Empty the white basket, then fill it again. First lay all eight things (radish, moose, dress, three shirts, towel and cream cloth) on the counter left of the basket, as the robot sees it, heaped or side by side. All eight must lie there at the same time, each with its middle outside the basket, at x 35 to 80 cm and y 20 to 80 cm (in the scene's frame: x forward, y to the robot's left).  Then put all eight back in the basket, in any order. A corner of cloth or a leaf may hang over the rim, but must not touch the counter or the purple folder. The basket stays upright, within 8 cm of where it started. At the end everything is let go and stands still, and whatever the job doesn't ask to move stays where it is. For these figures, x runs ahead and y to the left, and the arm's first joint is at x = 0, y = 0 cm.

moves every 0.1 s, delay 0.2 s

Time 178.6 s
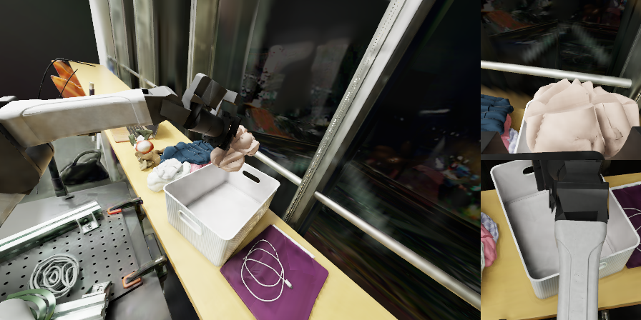C529 R508562377551539577583501445044

R510523483496496504490
R508537488494497507490
R506548490491497509490
R502547494491497509490
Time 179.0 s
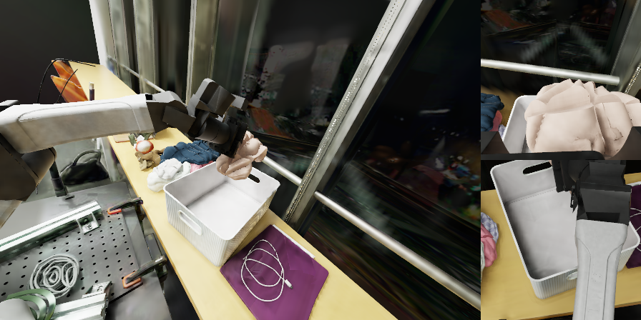C529 R513564370551540576583499444044

R499551497490497510490
R498553497489498510490
R497548497490499509490
R497551498489500509490
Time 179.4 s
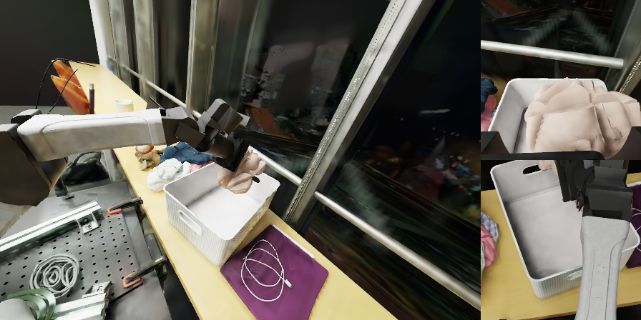C529 R515576369547549573584500446044

R497555497489500510490
R497554498489500510490
R495559499489499511490
R494561499488499511490
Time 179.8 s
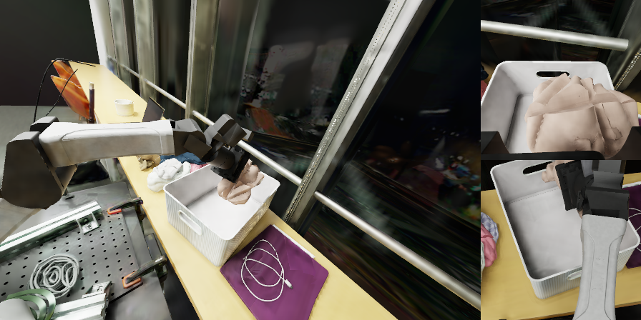C529 R517587368546557569584499445044

R493553499490499509490
R494552499490500509490
R494553498490500509490
R495550498491500508490
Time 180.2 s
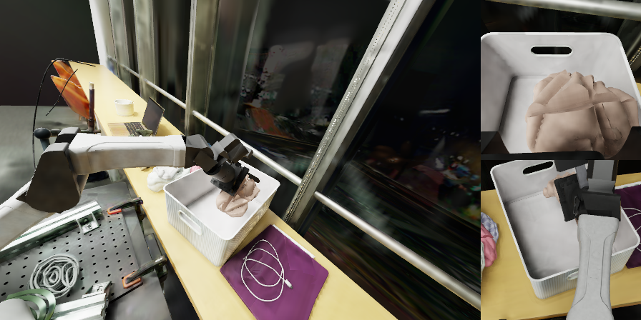C529 R517602368541566563584500446044

R495551498491500508490
R495546498492500507490
R495542499493500506490
R495535499494499505490
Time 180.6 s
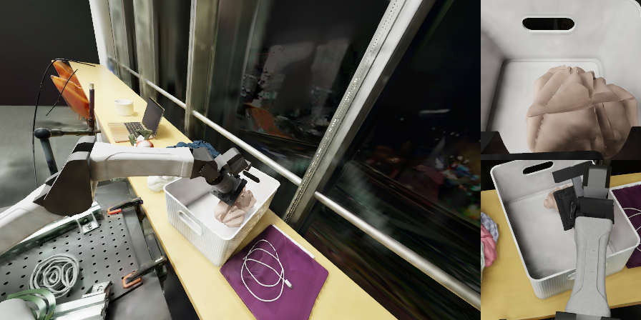C529 R517616368537572558584500445044

R496530500495499504490
R496527500496499504490
R496524500497500504490
R497521501497500503490
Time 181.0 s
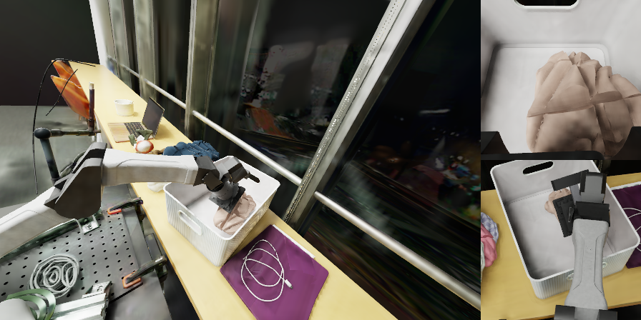C529 R517624368535576554584500446044

R497519502498500503490
R497519502498499503490
R497519502498499503490
R497519501498499503490
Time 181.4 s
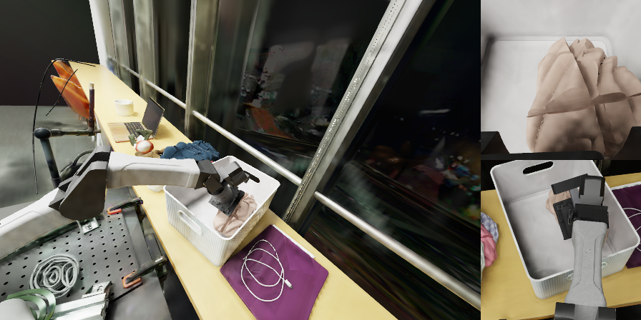C529 R517628367534578553584501445044

R497514502
R497510502
R497507502
R497506502
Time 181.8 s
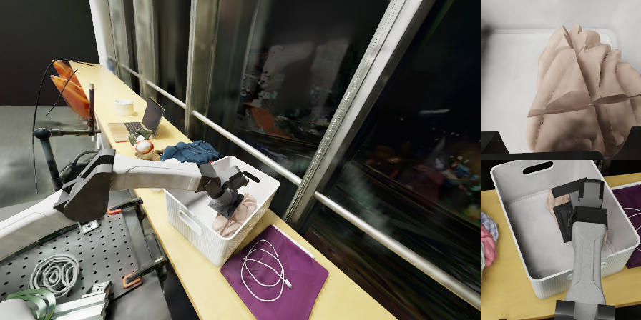C529 R517632367532579552584501446044

R497507502
R496507502
R496507502
R497505501
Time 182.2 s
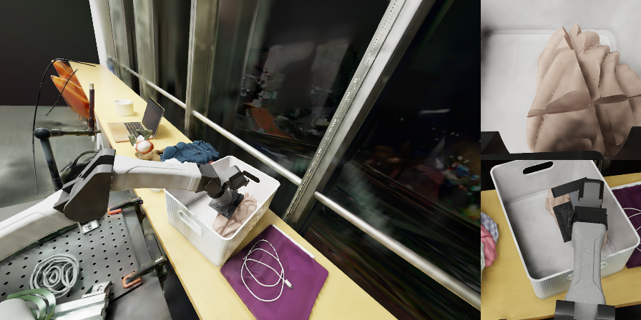C529 R517632367533579552584501446044

R498503500
hold
hold
hold
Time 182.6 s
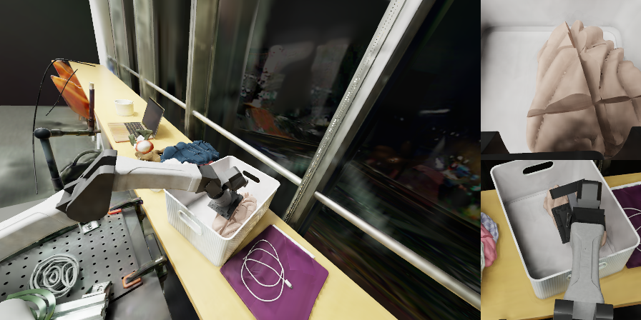C529 R516634368532579552584501446044

hold
hold
hold
hold
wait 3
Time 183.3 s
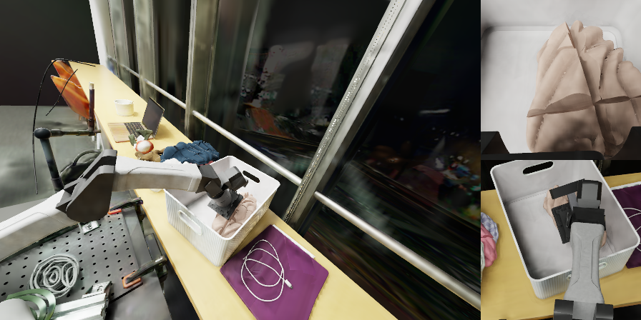C529 R516633368531580552584502446044

hold
R500504500
R500508500
R500508500500500500520
R500508500500500500520
R500507500500500500519
R499508500
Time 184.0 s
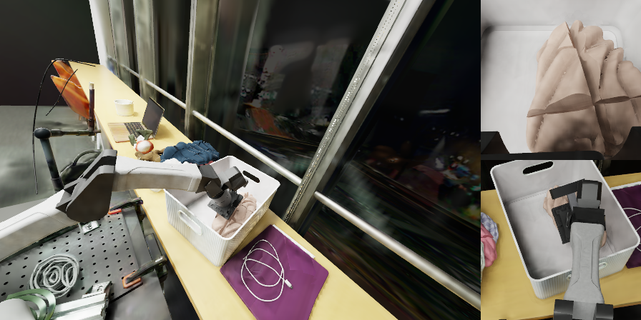C529 R516633368531580552584502446053

R498509499
R497508499
R498504499
hold
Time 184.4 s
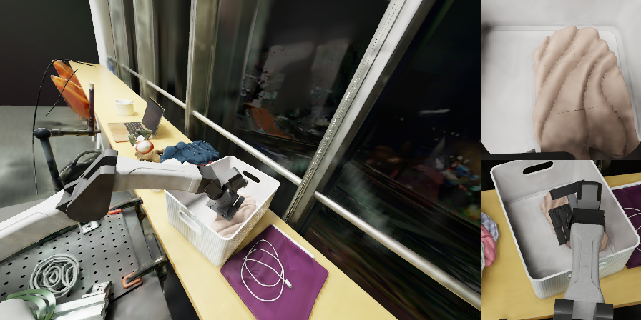C529 R516635368532579552584502446063

R501482500502500498500
R501466500503500498500
R500443501507500496500
R500419502511500493500
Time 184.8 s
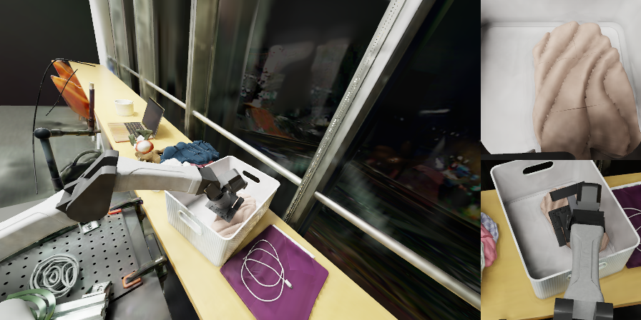C529 R516636368531580552584502446063

R500424503510500493500
R501412502513500491500
R500410500515501491500
R495408500515501492500
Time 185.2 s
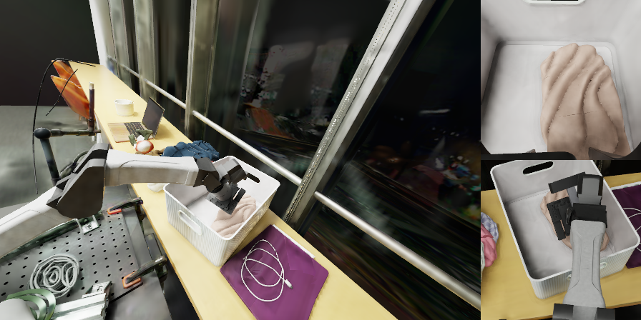C529 R516623369534575556585501447063

R495427499512501494500
R491426501512501494500
R478442506507500498500
R467452510502500501500
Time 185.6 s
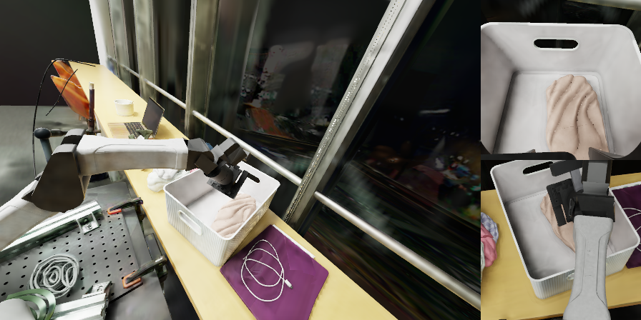C529 R516604370540566564585500447063

R456458513499499503500
R461466511498499502500
R458471512496500503494
R458476507494501504494
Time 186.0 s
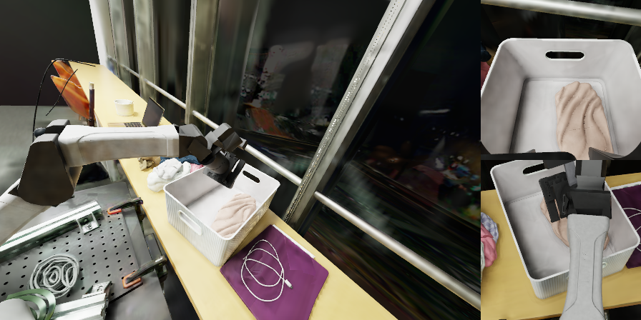C529 R509595373538565565586501448063

R453480506492502505500
R464480500494503504500
R461478502494503503500
R459477503494502503500
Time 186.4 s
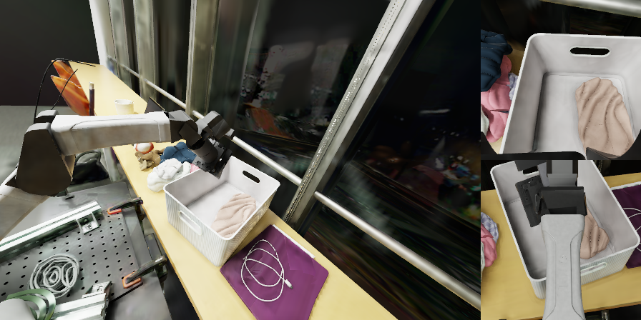C529 R498594379533571562587502451057

R454478505493502503500
R462479503495502502500
R461480504496502502494
R461480503496503502494
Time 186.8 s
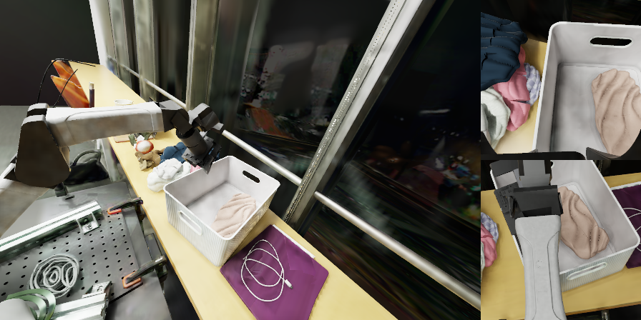C529 R486594383529577557588502453057

R456483503494503503500
R465486499495503502500
R461491501496502502500
R460492502497503501500
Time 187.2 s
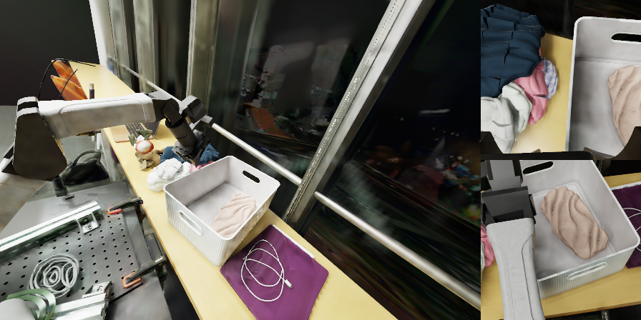C529 R475593388527580553589501454051

R457492504499503501500
R469486506501503499500
R470487510503502498494
R472488511504503497494
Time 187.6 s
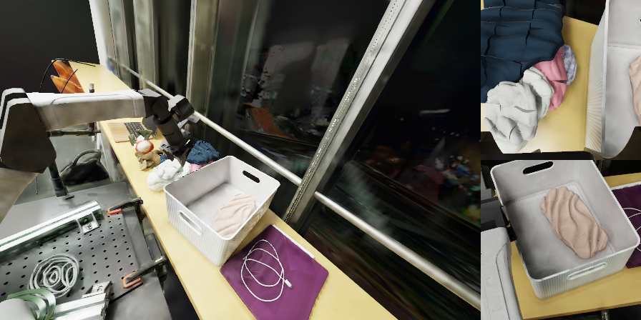C529 R462596390522585548589502455051

R470491509503503498500
R473489509504503497500
R483485508505503497500
R487484505505503497500
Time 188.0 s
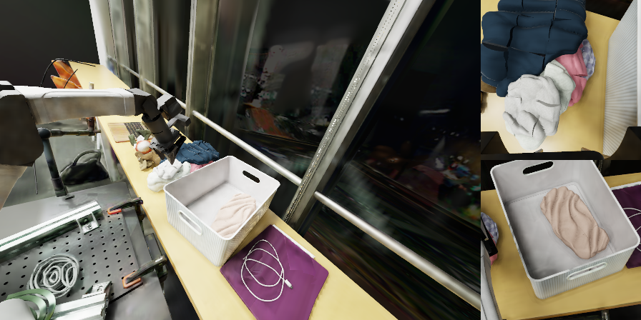C529 R452599393521586547590501457045

R490484504504504497500
R490485503504504498500
R491485502504503498500
R489486502504502498500
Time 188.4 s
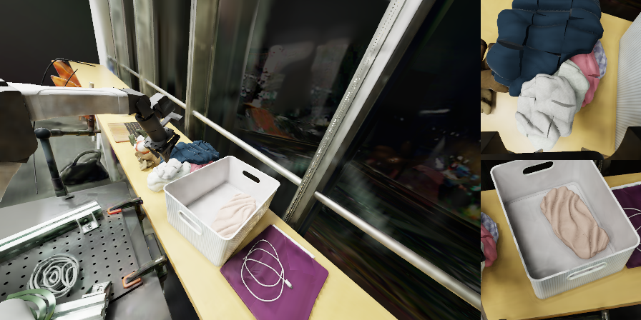C529 R446600396522585547590501457045

R489485502503502498500
R490484502504502498500
R491484502504502498500
R492484501504502499500
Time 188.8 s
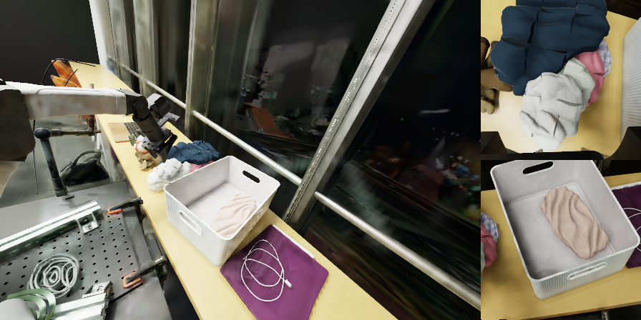C529 R443601397522586547590500457045

R495483500503503499500
R497483499503503499500
R499483498503502498500
R499482498504502498500
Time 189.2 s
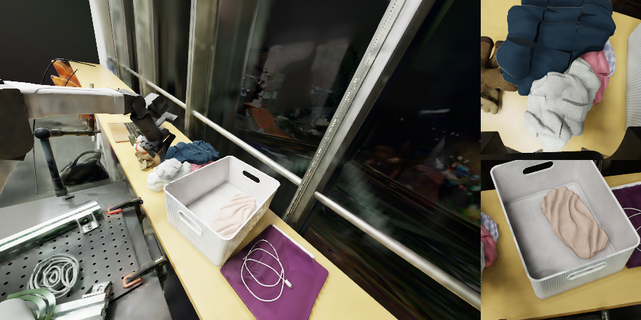C529 R441602398522585547590501457045

R499483498503502498500
R499482498503502499500
R498484499503502499500
R498488499
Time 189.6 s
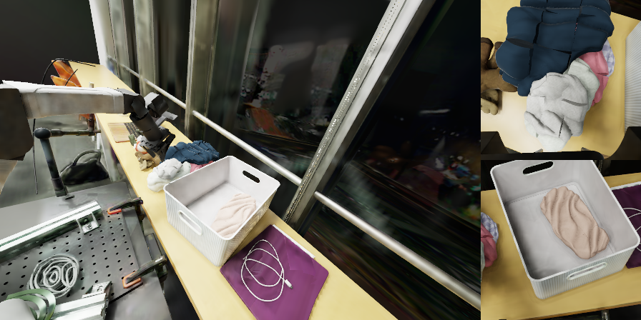C529 R442601398523585547590500456045

R499492499
R499497499
R500500499
hold
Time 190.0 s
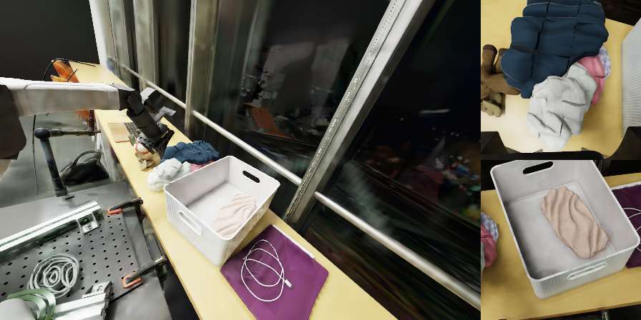C529 R441597398524583549589501455045

hold
hold
hold
hold
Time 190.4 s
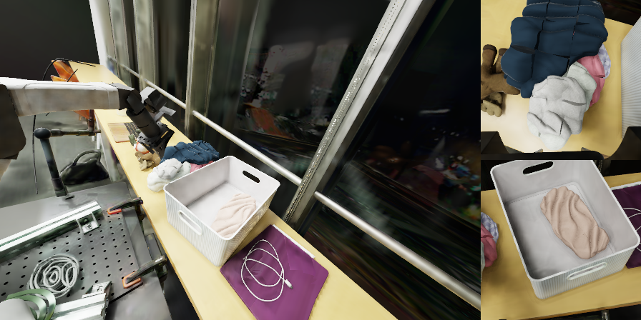C529 R441597398524584549589501455045

R501502501
R501515508496502499500
R501528515493505498500
R501531515493505499500
R499545515489507500500
R501550514488508501500
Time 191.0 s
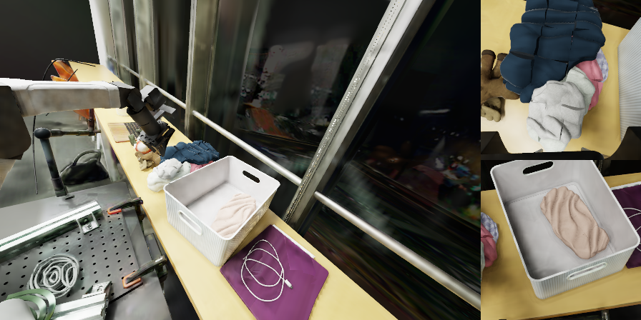C529 R441597401527583548588498453045

R504550517488510500500
R504549515489508500500
R504548510490507500500
R506544506493505501500
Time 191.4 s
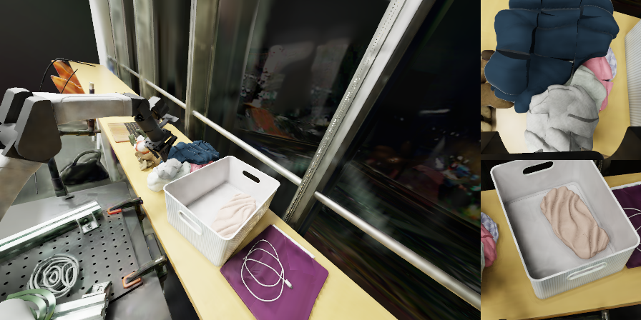C529 R442608407530587539585494448045

R508541505495504501500
R510539506497502500500
R511538510
R509532510
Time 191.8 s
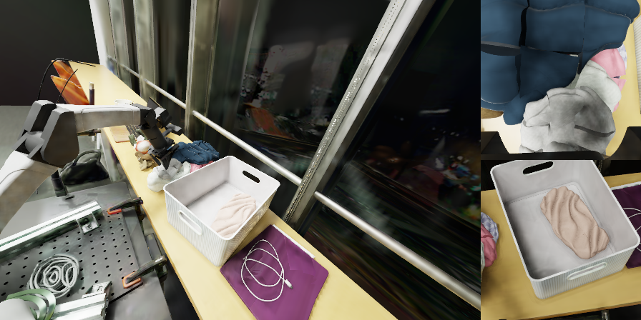C529 R442619409531590532583491445045

R508528508
R506523505499500500460
R505520503499500501460
R505518502499500501468
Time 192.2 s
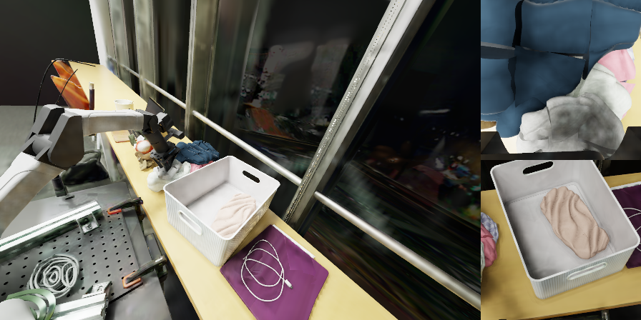C529 R443623411532589532583490445038

R505517502499500501473
R505517502499500501473
R505517502499500501473
R504505500
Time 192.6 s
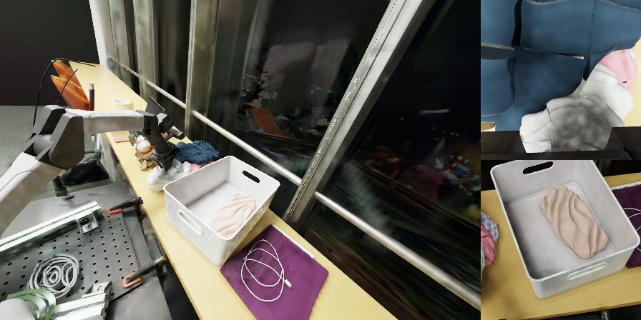C529 R443624411532589532583490444028

R502489498
R499469495501500499490
R497454492502500497490
R496450489502500496490
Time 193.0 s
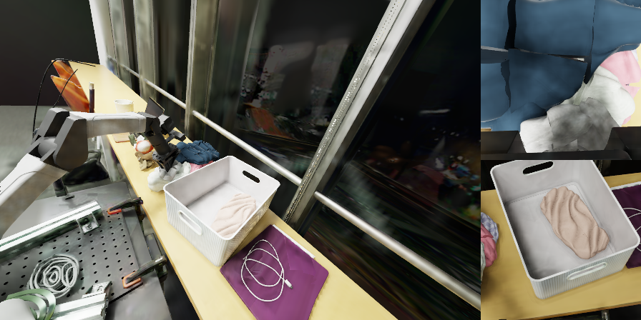C529 R444625412532589532582491444028

R495443487503500495490
R496448490504500495490
R496457492504500496490
R497469494503500497490
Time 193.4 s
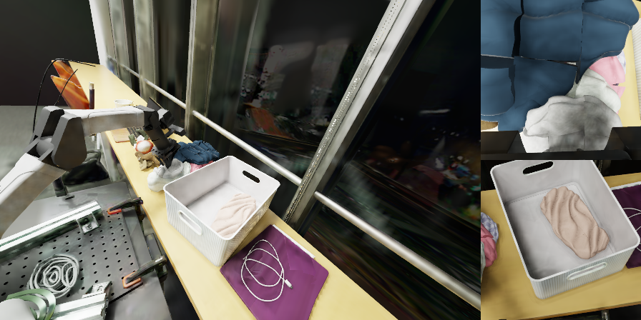C529 R444618411533589532582490444028

R496478494
R496481494
R496481494
R497482494
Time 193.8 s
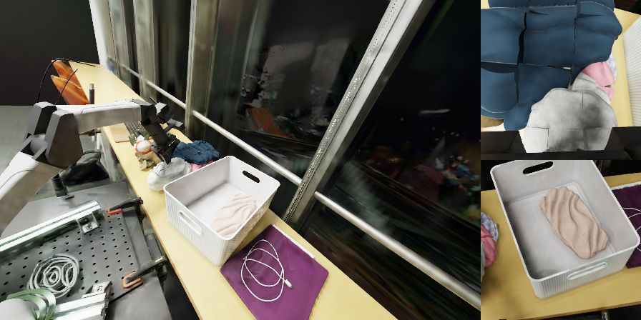C529 R445613411535587534582490443028

R499485496
R499493498
R499502499
R498507499
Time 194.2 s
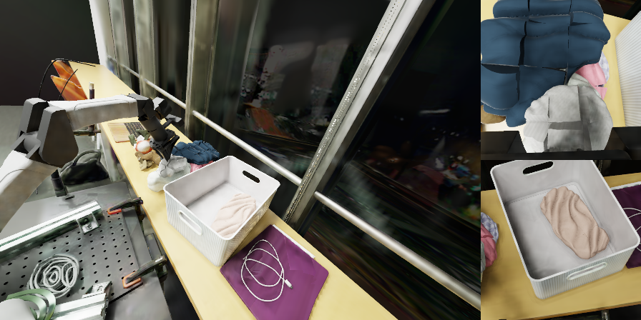C529 R445607409537586536581490443028

R498507500
R499507500
R499505501
R500505501
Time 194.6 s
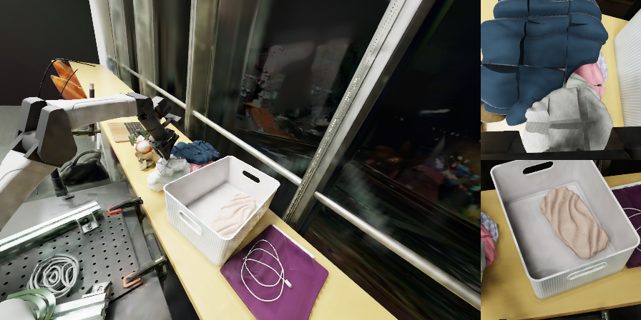C529 R444607409537586536581489443028

R500505501
R500505501
R500505501
R500505501
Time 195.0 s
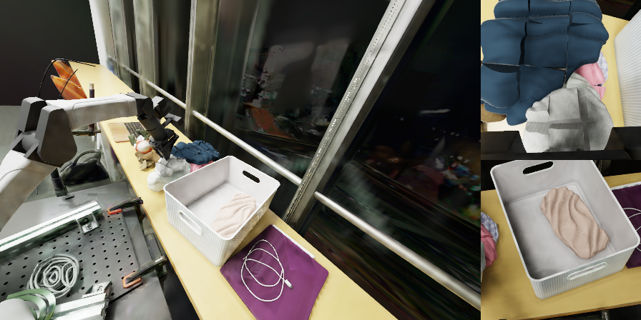C529 R444607409537586536581489443028

R507491497502499499490
R513477494504498498490
R524458489509498496490
R533437485514497495490
R546424479518497494490
R537434484516498494490
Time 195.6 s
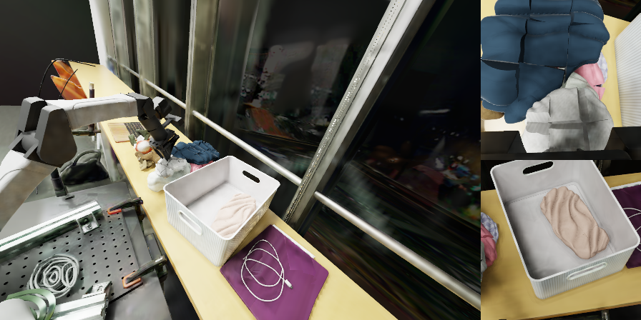C529 R446606408536586536583488445028

R538438485517496494490
R534452489515495496490
R535459489515493497490
R538460487516494497490
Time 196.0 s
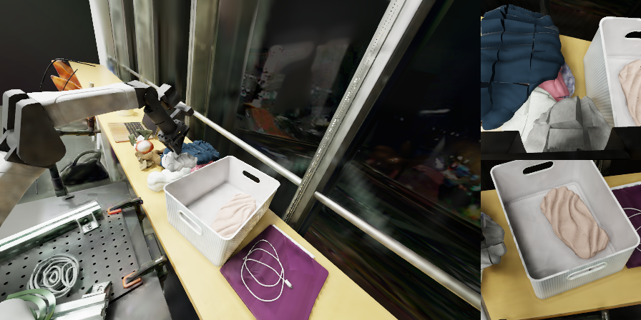C529 R460591400540580545582491443028

R530462490514496496490
R531464487513496495490
R531469487513495496490
R535473485513494497490
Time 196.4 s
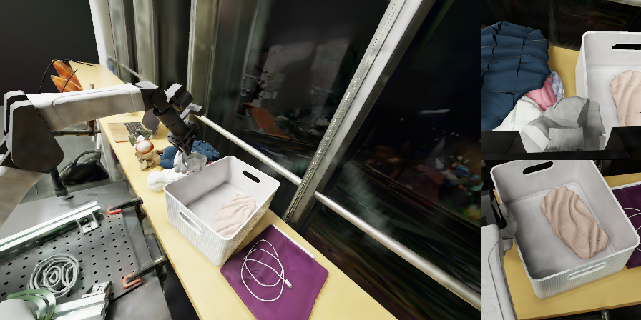C529 R471587395538576552583496445028

R530475486511496497490
R532477486512496497490
R532479489513494496490
R536480488514493496490
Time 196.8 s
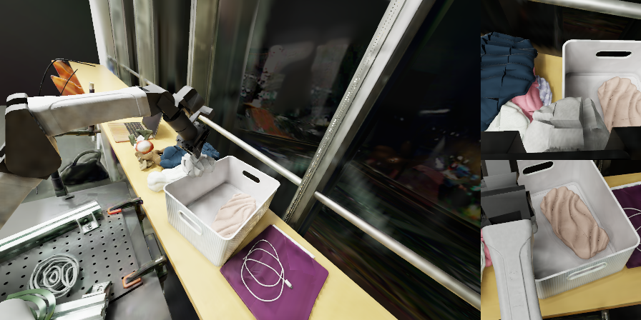C529 R481585389537573558584500446028

R529483491512495497490
R531495491510495498490
R531505494509494499490
R533513495508494500490
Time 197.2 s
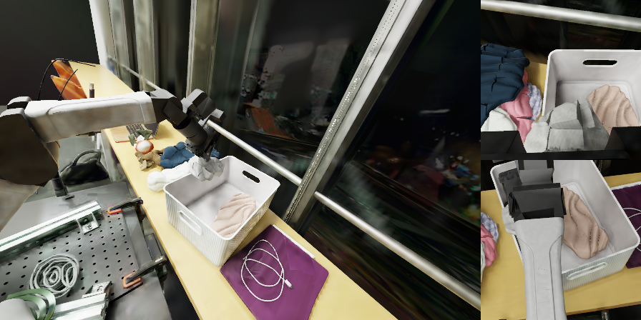C529 R490582383537567564585503448028

R529525496504495501490
R524530497501497501490
R517525501500497500490
R510528505498497500490
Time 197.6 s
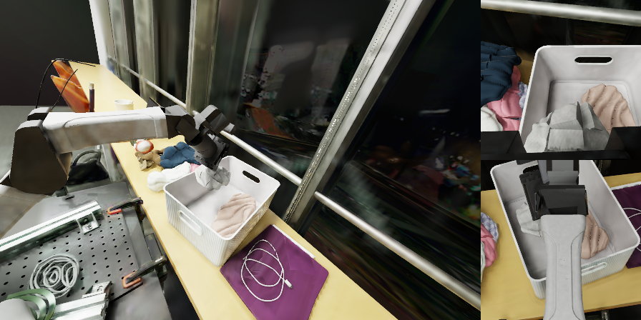C529 R498590380533567567587507451028

R507535506496497501490
R506536506495498502490
R507542504494499502490
R507545504493500502490
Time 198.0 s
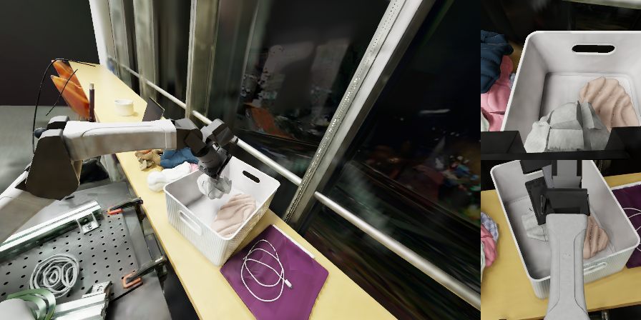C529 R501600380530570565587507452028

R506538504494500501490
R506538504494500501490
R507537504495500501490
R507534503496501500490
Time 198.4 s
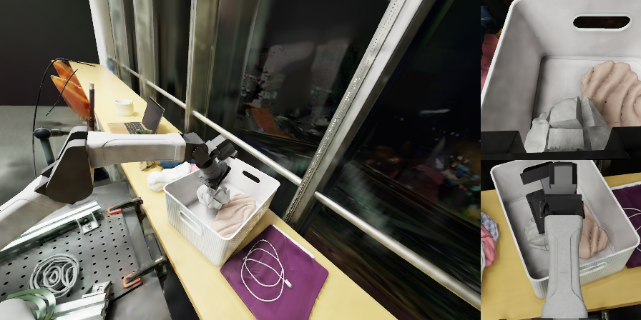C529 R501614380526577559587508452028

R508525503497501499490
R509517504
R509514505500500497490
R509515505500500498490
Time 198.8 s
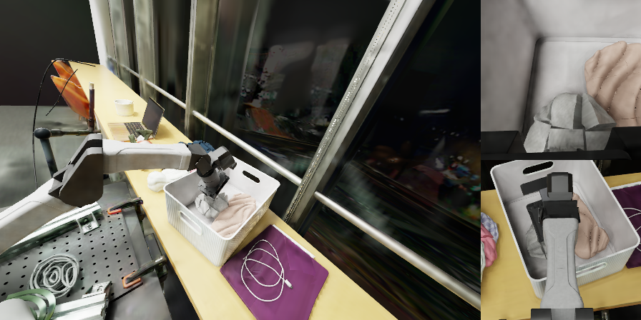C529 R501625380523581554587508452028

R507516503
R506517502499500499490
R506514502
R506513502499501499490
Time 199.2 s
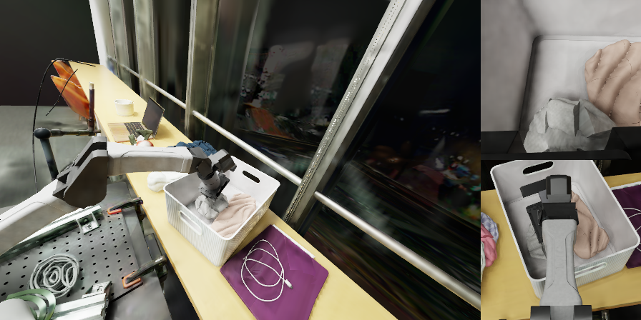C529 R501628381523581554587507452028

R506515501
R505514501
R505510501
R505509501
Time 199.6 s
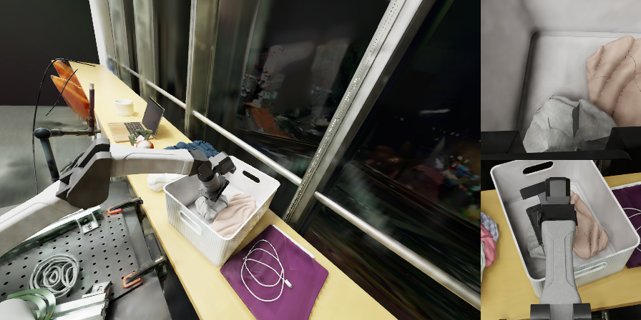C529 R502630381523582553587507452028

R505508501
R504508501
R504508501
R504507501
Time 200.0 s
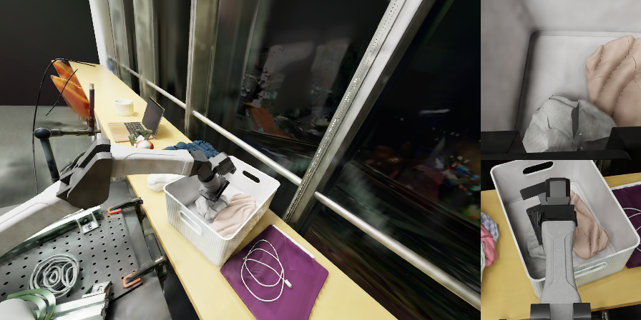C529 R502631381523582553587506452028

R503506500
R502502500
R501498499
R500497499
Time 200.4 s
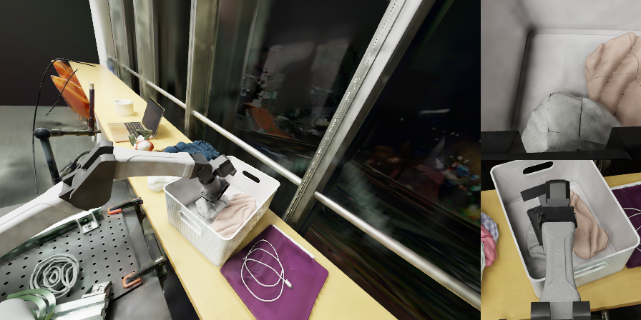C529 R503633381524582553587506452028

R500497499
R500497500
R500496500
R500496500
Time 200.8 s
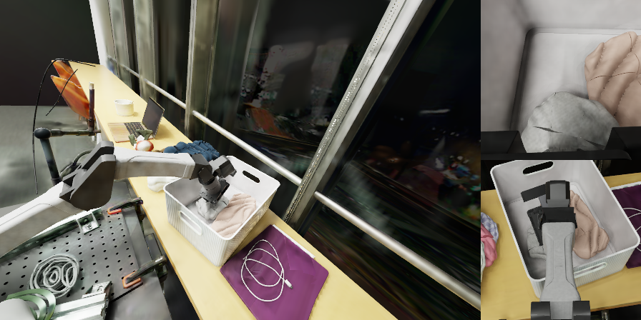C529 R503634381524582553587506452028

R500496500
R499496500
R499496500
R499496500500500500519
R500496500500500500519
R500496500500500500518
R500496500
R500497500
